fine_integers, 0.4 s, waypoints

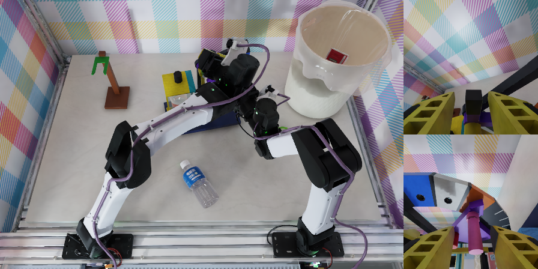R 460 -110 181, 92 39 0, -1 0 -100, 43. L 476 -35 300, 94 31 -14, 19 -81 -56, 40. Camera -166 -6 948, 50 1 -87, -1 -100 -1
46019,-10977,18088,-13749,9122,-9035,4337,47637,-3473,29954,-19943,2802,-15614,3967

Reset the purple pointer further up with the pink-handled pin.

46044,-10966,18037,-13777,9132,-9032,0,47633,-3477,29908,-19946,2835,-15590,0
